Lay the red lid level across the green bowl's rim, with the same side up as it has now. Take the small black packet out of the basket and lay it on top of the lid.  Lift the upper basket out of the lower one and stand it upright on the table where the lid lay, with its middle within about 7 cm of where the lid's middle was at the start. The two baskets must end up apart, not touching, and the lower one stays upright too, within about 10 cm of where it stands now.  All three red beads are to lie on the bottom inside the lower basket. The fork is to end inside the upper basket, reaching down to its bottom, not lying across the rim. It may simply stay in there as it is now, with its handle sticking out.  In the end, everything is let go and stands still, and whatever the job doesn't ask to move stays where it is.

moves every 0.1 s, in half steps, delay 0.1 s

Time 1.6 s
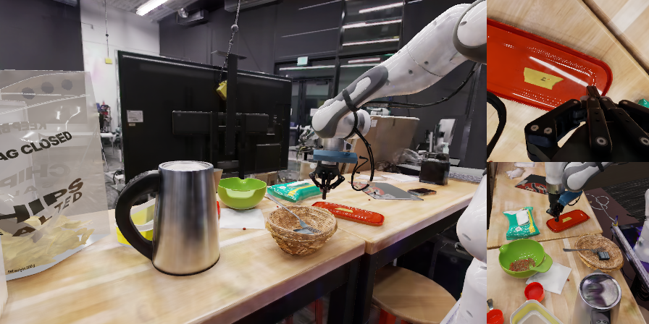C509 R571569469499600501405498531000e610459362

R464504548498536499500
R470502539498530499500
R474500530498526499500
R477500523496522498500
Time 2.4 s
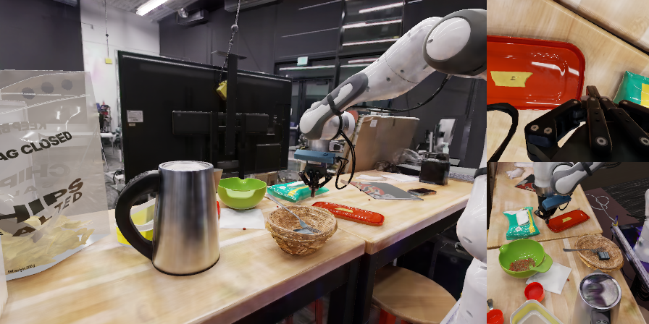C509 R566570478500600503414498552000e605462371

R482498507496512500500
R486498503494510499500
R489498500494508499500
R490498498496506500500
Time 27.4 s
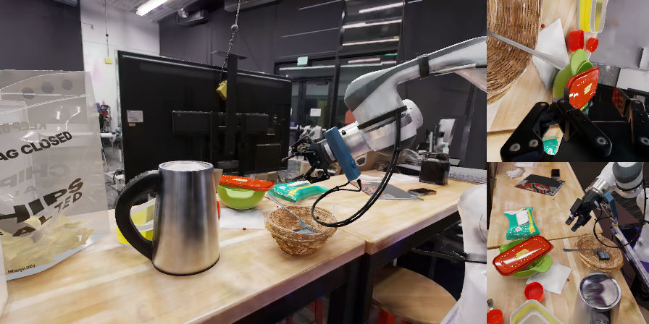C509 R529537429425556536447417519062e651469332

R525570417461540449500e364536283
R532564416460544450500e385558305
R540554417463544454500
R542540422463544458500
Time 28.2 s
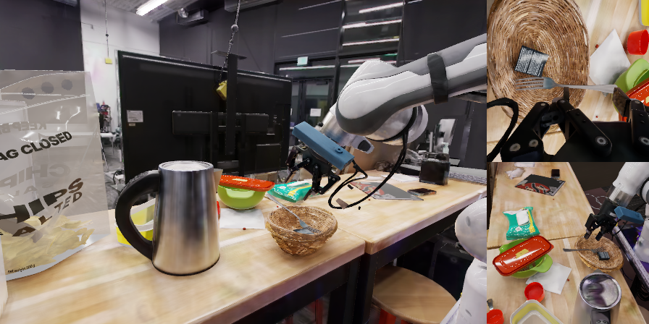C509 R532546405466589531434454559062e627480292

R527524431461542464500
R522520453469532471500
R519526465468532473500
R519534471468532473500
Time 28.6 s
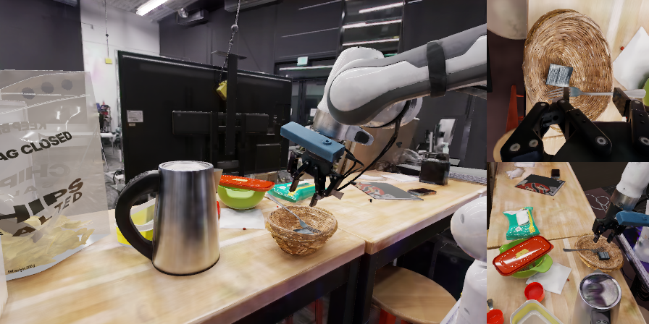C509 R534548397481595523438470573062e623481289

R515536476469530476500
R512536483470526479500
R509534489472524479500
R510532491476522481500
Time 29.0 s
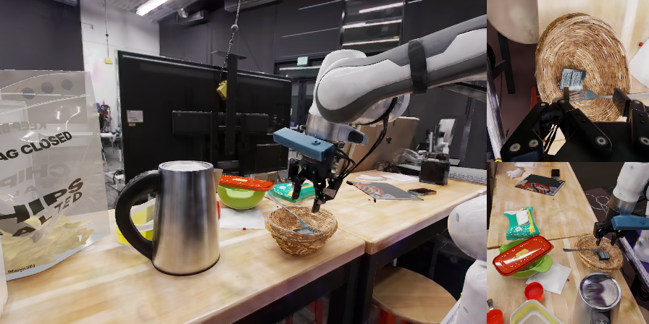C509 R535552394489598514444482581062e618479292

R508532492477520482500
R508528492477518483500
R510528491478518484500
R510526491478518484500
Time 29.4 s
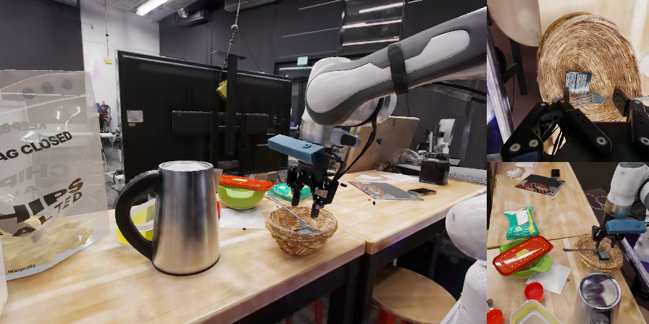C509 R535556394493599508448489585062e614475295

R510520491482516486500
R509514493484512487500
R509510493488510488500
R510506491489510489500
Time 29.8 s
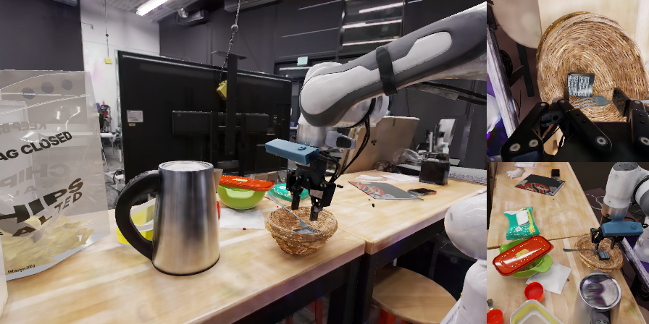C509 R535558394495600505450493586062e612473298

R512506492489510489500
R512506492490510487500
R509506495491506490500
R503504497494504493500
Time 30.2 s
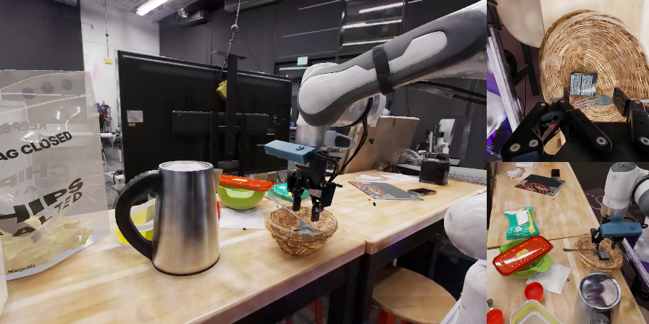C509 R536558393499600502452498588062e611472299

hold
hold
hold
hold
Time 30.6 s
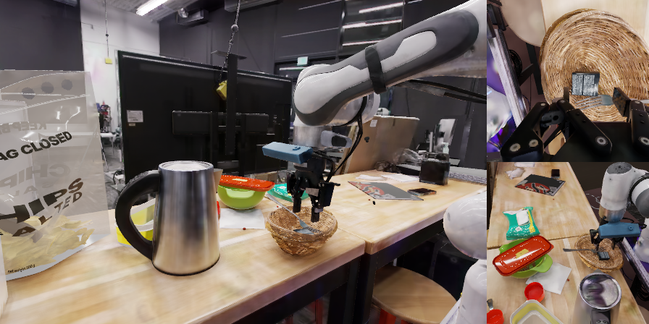C509 R536558393501600500454500589062e610471301

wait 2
R503512499
R503524499
R503544499
R502562501
R499566506
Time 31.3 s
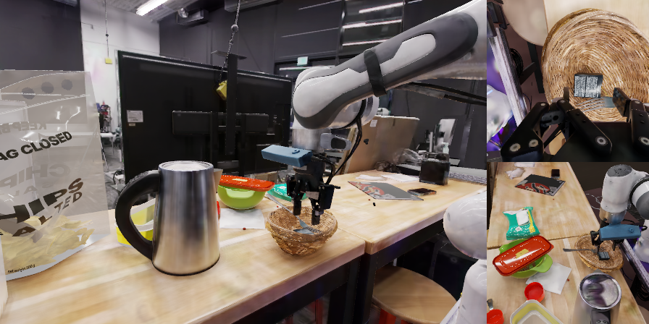C509 R537562392503600500453501588062e610471302

R495562507501502507500
R492552509501502507500
R490542513501502507500
R491530511501502507500
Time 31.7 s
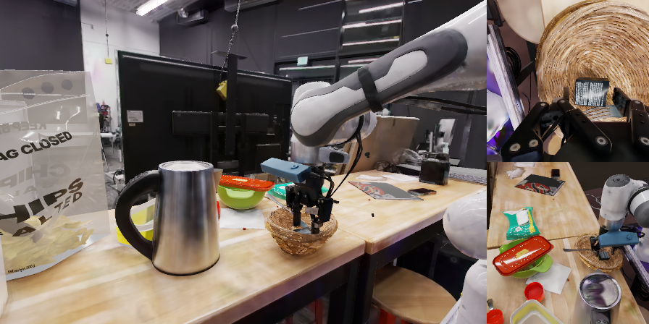C509 R537569393503600501452501588062e609470303

R492522509499502506500
R493516506501502509500
R493512506501502507500
R493510506501502507460
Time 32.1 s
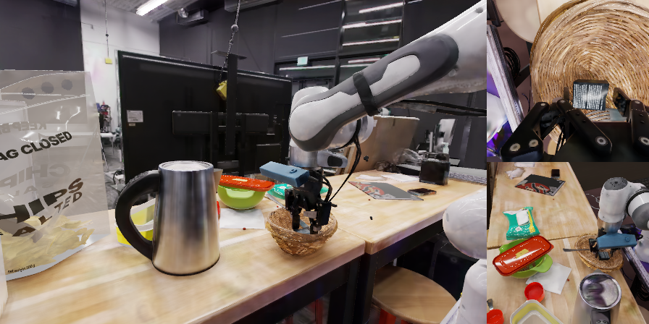C509 R536570393503600500453502588062e608469305

R494510504501502507460
R497510503502502505460
R499508502500500504460
R502508501501498503460
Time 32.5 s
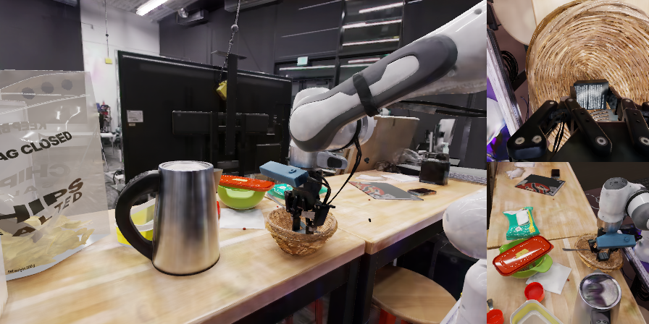C509 R535570394500600500454500589046e608469305

R504506500500498500460
R505506498500498500460
R505506498
R505504498
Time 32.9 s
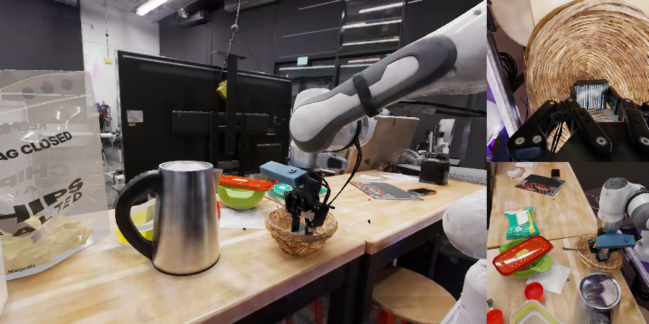C509 R535571394500600501454499589046e608469305

R505504498
R505504498
R505492498
R505480498
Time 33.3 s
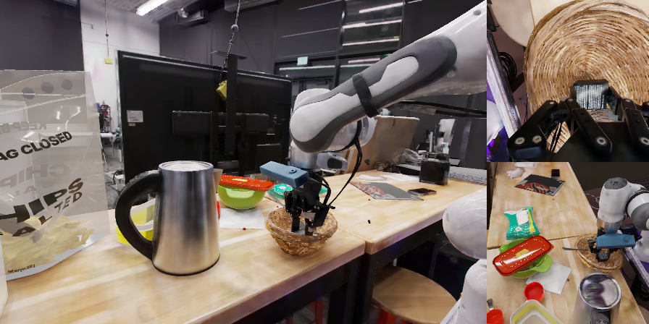C509 R535571394500600501454499589046e608469305

R505446498501498498490
R504412500500496500490
R500392504499488497490
R493380510501480498490
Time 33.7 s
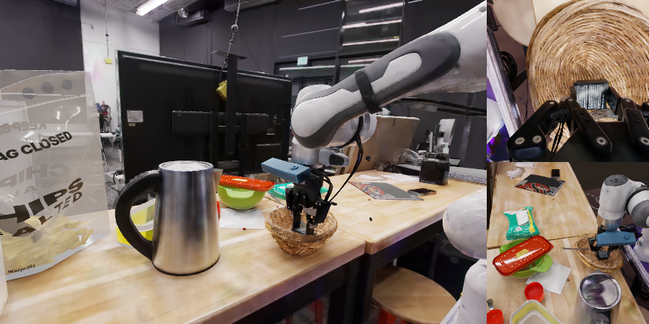C509 R536565395499600501452499588046e608470304

R486392518499468497490
R483406523499458497490
R483416530498452495490
R480422533496448494490
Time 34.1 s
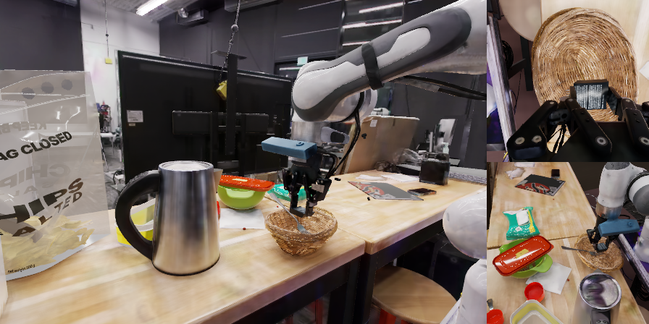C509 R534554398498600503437496577046e610469304

R478424536495448496490
R477424538493448495490
R477424538493448495490
R476422540493446495490
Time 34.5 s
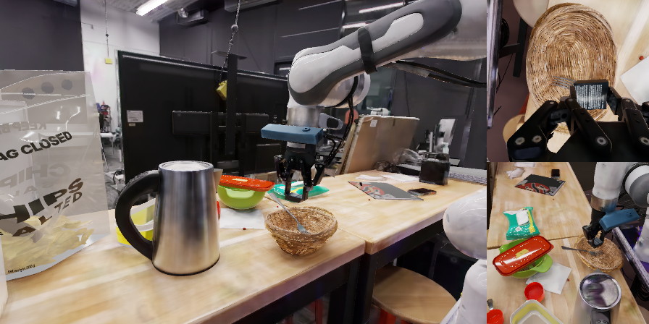C509 R531546403498600503418496558046e609466310

R479426539496450494490
R482428538496452494490
R487440529496464494490
R493448525496474494490
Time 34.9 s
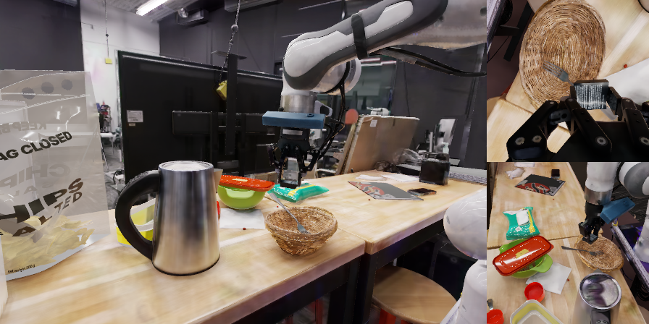C509 R527539408497600502407497536046e609463317

R499460517496486494490
R503468512496492494490
R507472509498496495490
R509472510
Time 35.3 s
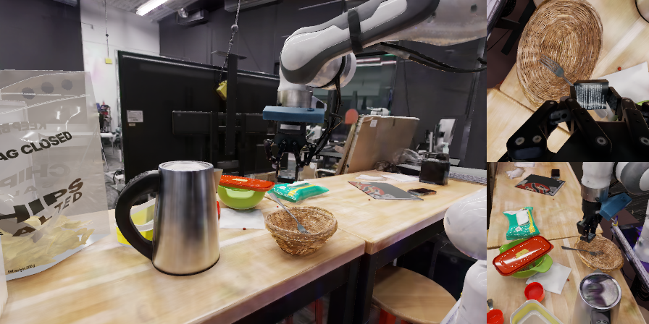C509 R526538409497600501405497530046e609462320

R509472510
R509472510
R506476507
R502484505
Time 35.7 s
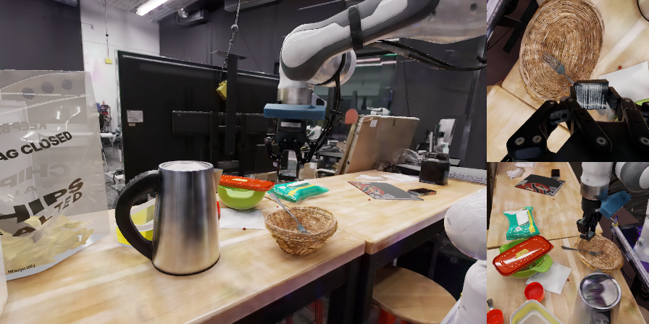C509 R527535410499600501404499529046e609462321

R501494503
hold
hold
hold
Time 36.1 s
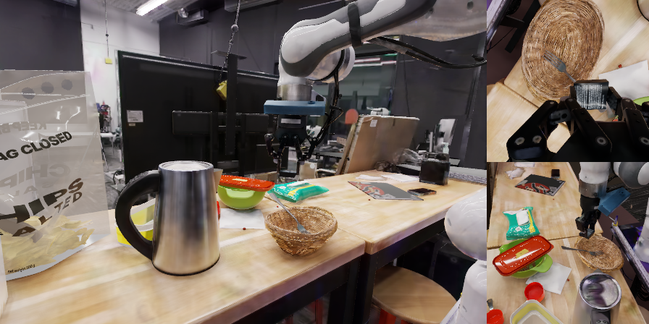C509 R527534410499600500404499528046e609461322

hold
hold
hold
hold
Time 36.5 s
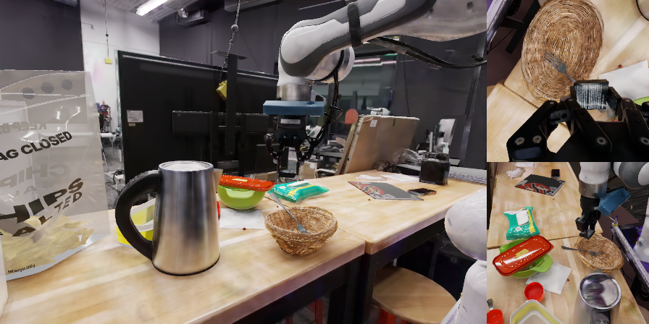C509 R527534410500600500404500529046e609461323

hold
R496500509500498500490
R490502519500496500490
R476504546500488500490
R461506570500482500490
R456508573499480502490
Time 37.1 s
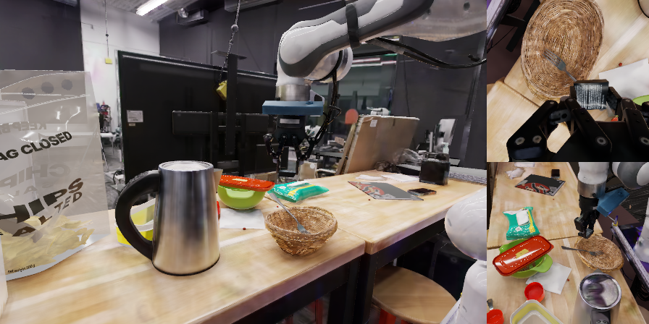C509 R526534413501600501404501527046e608460326

R449512585498478504490
R446512592498474504490
R441510599498472504490
R451508575498478504490
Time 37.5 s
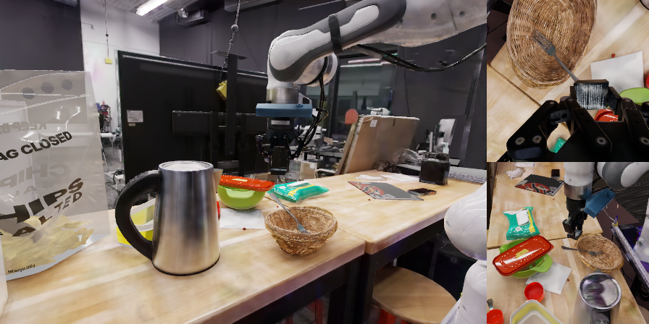C509 R521535424502600501402501518046e605459338

R448508576498478504490
R446506581500476504490
R441506592500472504490
R452506573499478506490
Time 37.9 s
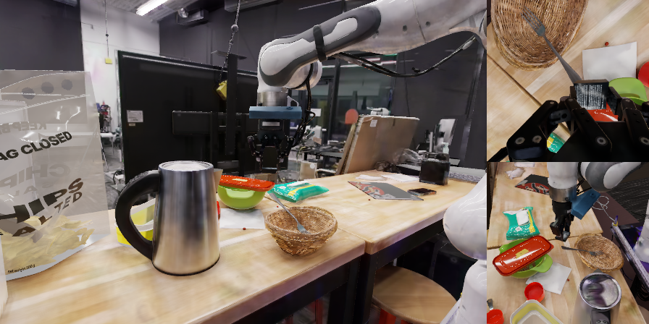C509 R515536434502600501400502509046e601459351

R450508576498478506490
R448508582498476506490
R442506590498472506490
R453504569498478506490
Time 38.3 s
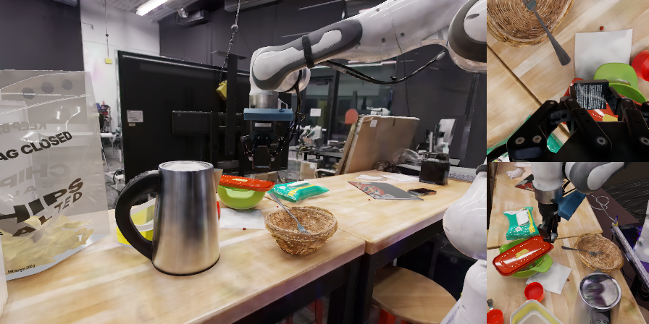C509 R510537445502600502400502500046e598461363

R450506570496478505490
R450506572497476503490
R444504580497472503490
R453504558495476502490
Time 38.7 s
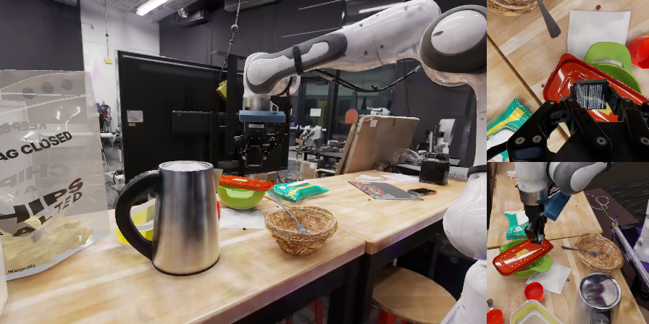C509 R504539456501600503400501492046e595465375

R453514560495476502490
R454518561495476502490
R459518556495478502490
R467530542495484502490
